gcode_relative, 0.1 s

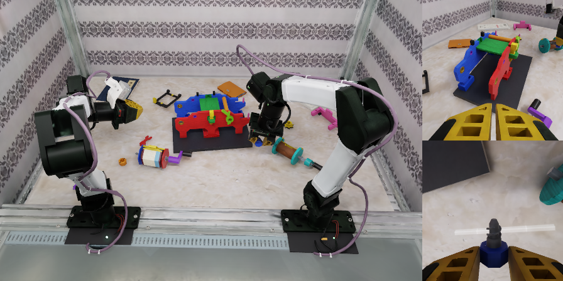R 228 -149 100, 17 14 -98, -15 -98 -16, 22. L 267 225 188, 49 -82 -29, -86 -51 0, 0. Camera -534 -14 820, 73 2 -69, 2 -100 0

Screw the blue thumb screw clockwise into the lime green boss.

T1 G91 G1 X5.0 Y10.4 Z-2.6 A0.3 B-0.4 C2.0 S0.0
